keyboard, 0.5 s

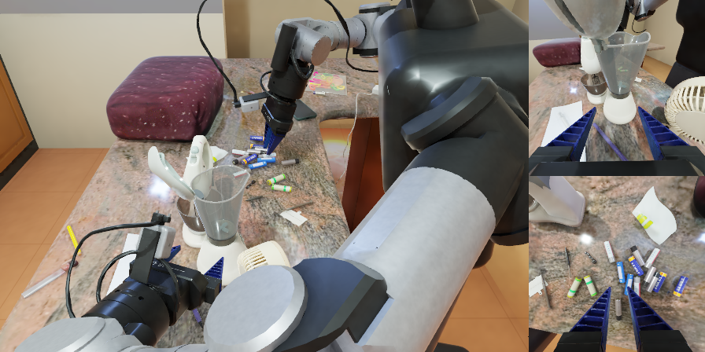R 6 527 853, -33 94 -9, -27 0 96, 31. L -112 486 444, 33 26 91, 94 0 -34, 81. Camera 588, 0 59 81, 100 0 0

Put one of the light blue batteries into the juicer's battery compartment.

R> d3 f6 w5 e2 l1 x1 L> d6 f4 w12 i2 e2 l1 x5
